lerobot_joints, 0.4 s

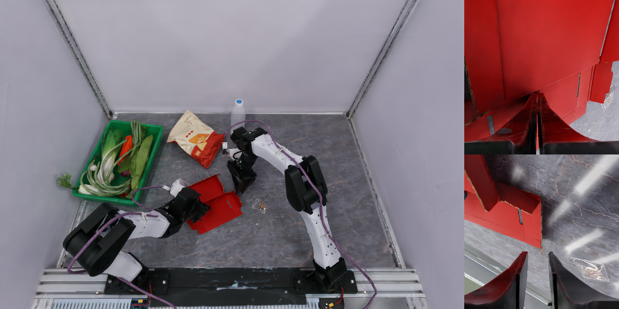R joints 32 133 111 -70 -24 3, 312 -28 54, -24 34 -91, 43 -80 -41, 21. L joints -36 86 23 19 -9 -72, 258 92 16, 65 -32 -69, 37 -66 65, 0. Camera -160 16 981, 56 -2 -83, 0 -100 2
{"right_j1.pos": 31.9, "right_j2.pos": 132.6, "right_j3.pos": 111.2, "right_j4.pos": -69.7, "right_j5.pos": -23.9, "right_j6.pos": 3.2, "right_grip.pos": 24, "left_j1.pos": -36.5, "left_j2.pos": 85.6, "left_j3.pos": 23.3, "left_j4.pos": 18.6, "left_j5.pos": -8.9, "left_j6.pos": -71.6, "left_grip.pos": 0}

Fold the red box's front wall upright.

{"right_j1.pos": 32.5, "right_j2.pos": 142.6, "right_j3.pos": 124.6, "right_j4.pos": -79.9, "right_j5.pos": -24.3, "right_j6.pos": 0.8, "right_grip.pos": 26, "left_j1.pos": -36.3, "left_j2.pos": 85.8, "left_j3.pos": 23.1, "left_j4.pos": 16.9, "left_j5.pos": -9.0, "left_j6.pos": -71.3, "left_grip.pos": 0}
